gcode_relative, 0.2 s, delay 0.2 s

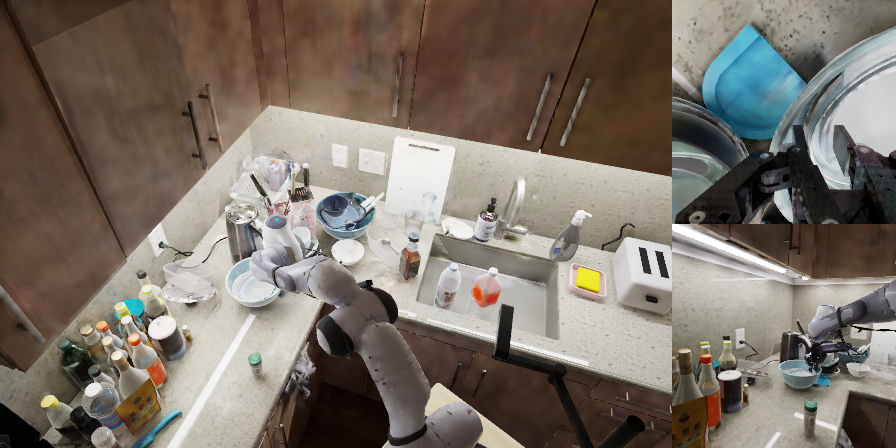R 805 -189 82, 21 -5 -98, 19 98 0, 27. Camera -111 442 1356, 51 -53 -68, -72 -69 0

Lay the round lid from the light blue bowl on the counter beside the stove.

G91 G1 X-0.3 Y-0.2 Z0.4 A0.0 B0.0 C0.0 S27.3
